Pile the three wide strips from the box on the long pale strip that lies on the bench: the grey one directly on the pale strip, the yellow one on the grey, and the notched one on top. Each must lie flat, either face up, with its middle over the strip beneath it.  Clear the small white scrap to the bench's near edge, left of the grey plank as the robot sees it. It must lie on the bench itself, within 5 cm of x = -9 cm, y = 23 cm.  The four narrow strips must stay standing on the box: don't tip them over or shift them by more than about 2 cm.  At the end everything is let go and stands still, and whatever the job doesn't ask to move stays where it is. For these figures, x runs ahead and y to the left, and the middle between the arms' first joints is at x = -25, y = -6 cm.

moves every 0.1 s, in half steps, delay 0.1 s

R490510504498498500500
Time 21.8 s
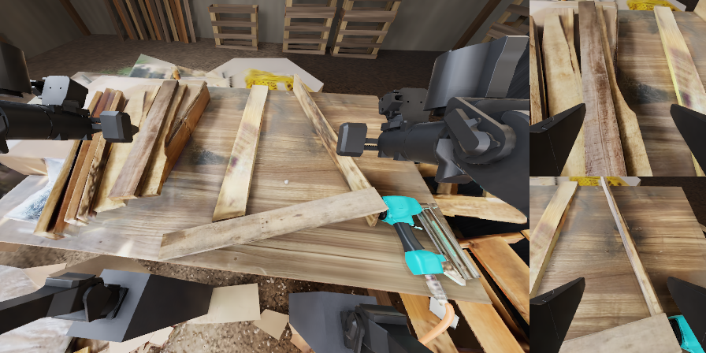C554 R562567322505565576600501493086 L408567335505566575600500494087

R482522505496494500500
R466538509492490500492
R456546512490488498492
R437564518486482497490
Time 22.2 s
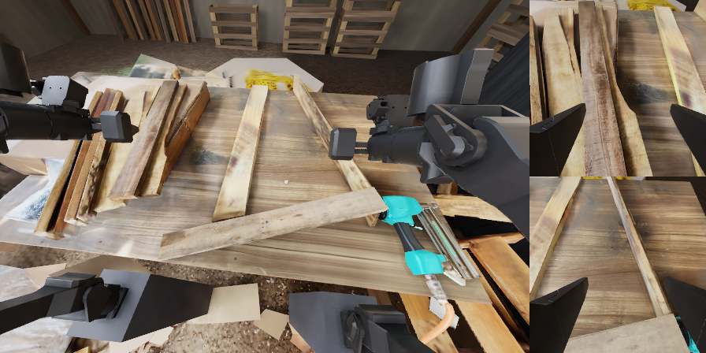C554 R557572323502568574600500497077 L408567335505566575600500494087

R427576521484480497495
R415586523482476499486
R411590523482476497500
R413594525482476497485
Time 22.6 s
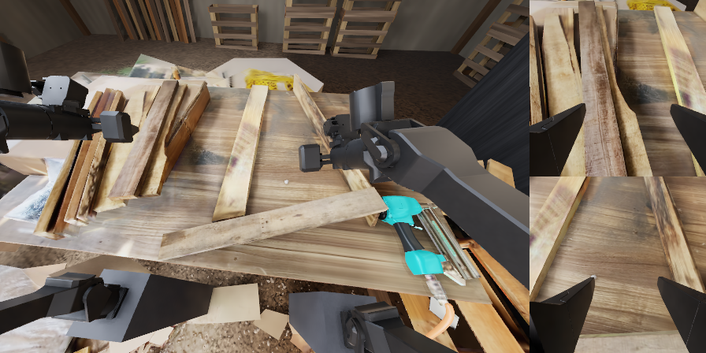C554 R542587328492575565599499512059 L408567335505566575600500494087

R415596525482476497500
R429592525486480497490
R443588526490484498500
R461580527494490500494
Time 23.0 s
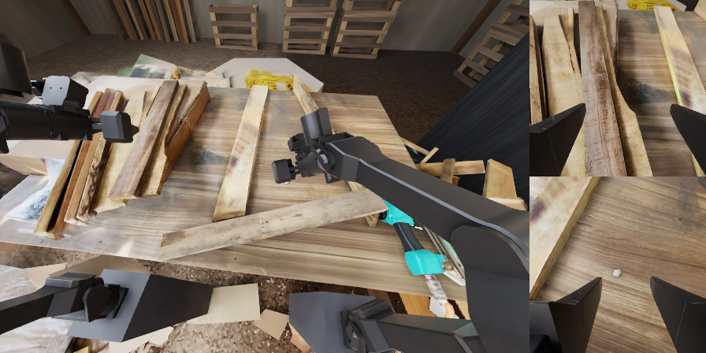C554 R526606332485582555596499527046 L408567335505566575600500494087

R475574525496494500500
R483562521
R489552518
R494536512
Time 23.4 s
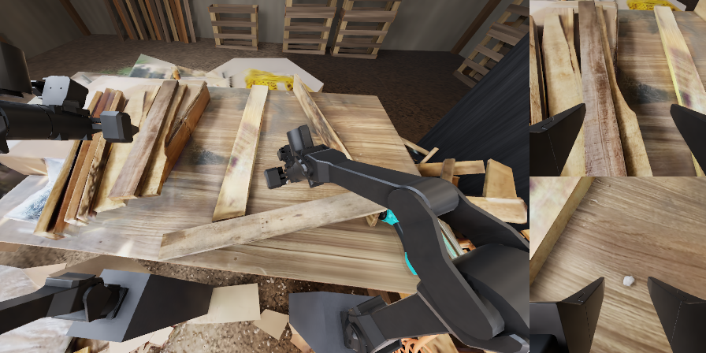C554 R521621337483584552595500531045 L408567335505566575600500494087

R498526508
R500512504
R500506502
hold
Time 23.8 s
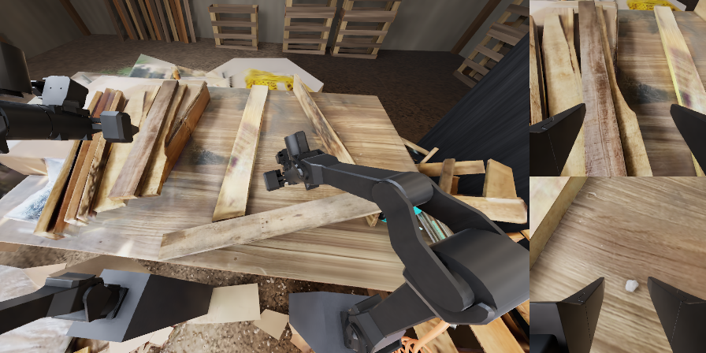C554 R521625338483584552595500531045 L408567335505566575600500494087

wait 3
R502502502
R506504502
R508504504
R508506504
R506506502
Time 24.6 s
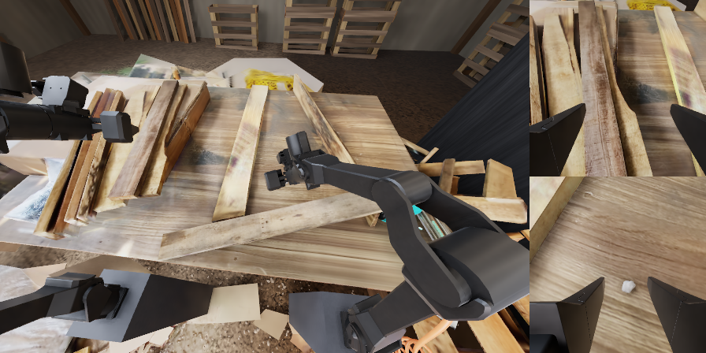C554 R522626339483584552595500531045 L408567335505566575600500494087

R502506502
R500508500
R502512498
R500510498
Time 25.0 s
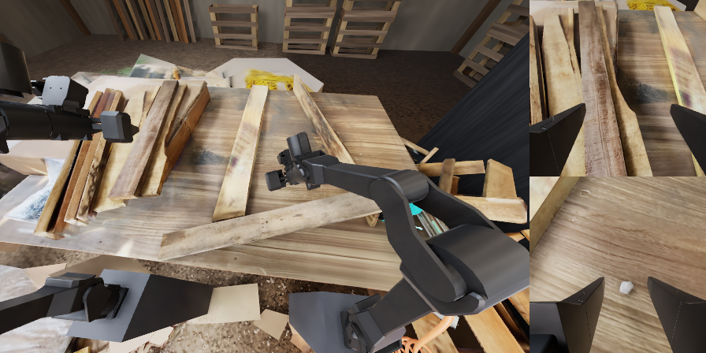C554 R522627339483584552595500531045 L408567335505566575600500494087

R502510500
R500510500
R500508500
R500510498
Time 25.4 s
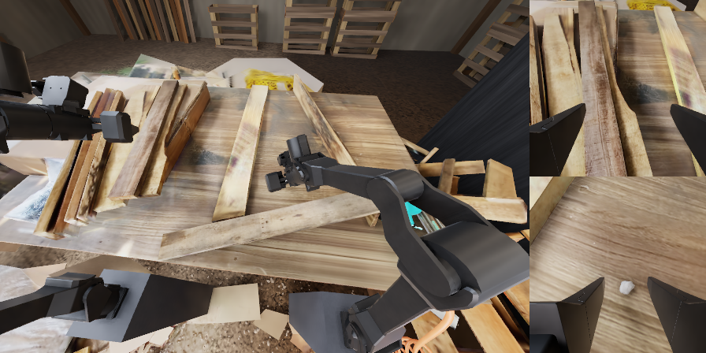C554 R522629339483584552595500531045 L408567335505566575600500494087

R500510498
R500510498
R500508500
R500510500
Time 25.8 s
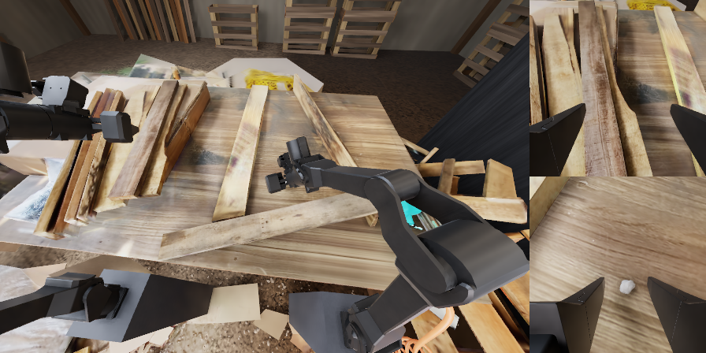C554 R522630339483584552595500531045 L408567335505566575600500494087

R500510500
R502510500
R500508500
R500508498
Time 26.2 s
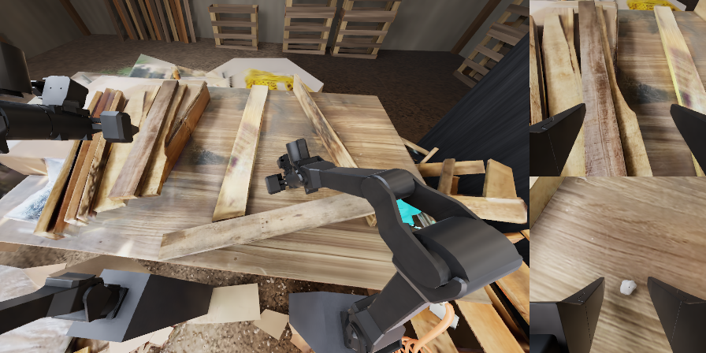C554 R522632339483584552595500531045 L408567335505566575600500494087

R502510498
R502510498
R500500500
R500500500
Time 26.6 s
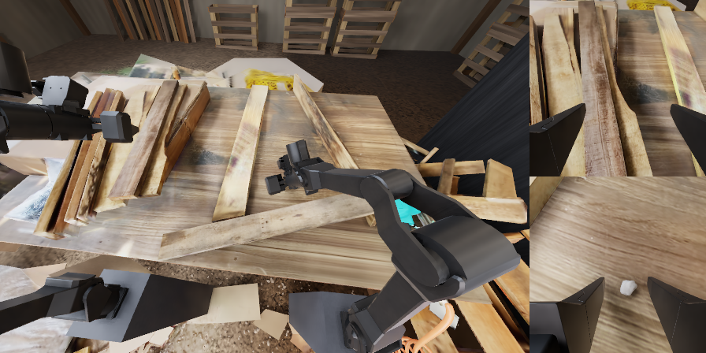C554 R522633339483583553595500531044 L408567335505566575600500494087

hold
hold
R500504498
R500502496500500500490
R500502496498500500490
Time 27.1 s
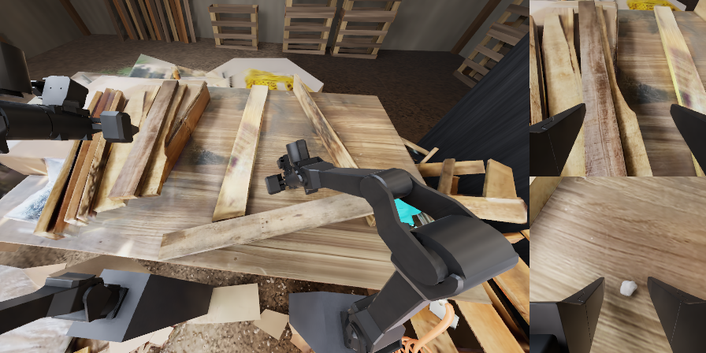C554 R522633339483583553595500531040 L408567335505566575600500494087

R500500498498500500464
R500500500500500500470
R502502498500500500480
R500500498500500500487
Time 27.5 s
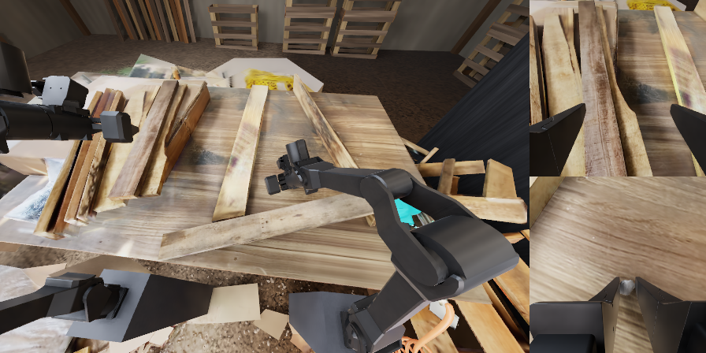C554 R522633339482583552595501531013 L408567335505566575600500494087

R500502498500500500487
R502502498500500498487
R502486496
R502470492
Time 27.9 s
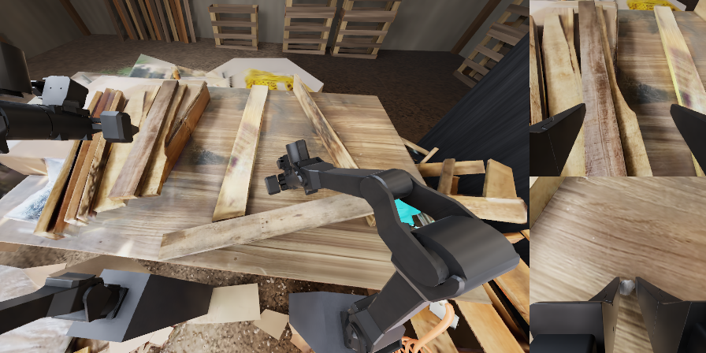C554 R522633339483584552595500531013 L408567335505566575600500494087

R502450490
R502438494
R502450494
R502462496
